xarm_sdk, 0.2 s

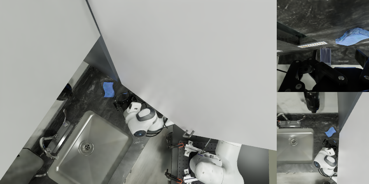R 568 -442 81, 38 -71 -59, 87 49 -2, 88. Camera 447 -248 1410, 1 -16 -99, -100 -7 0
arm.set_servo_cartesian([568.2, -441.6, 80.8, -177.7, 54.1, 120.9])
arm.set_gripper_position(850)

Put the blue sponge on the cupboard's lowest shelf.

arm.set_servo_cartesian([642.4, -449.8, 81.1, -179.7, 49.8, 116.3])
arm.set_gripper_position(848)
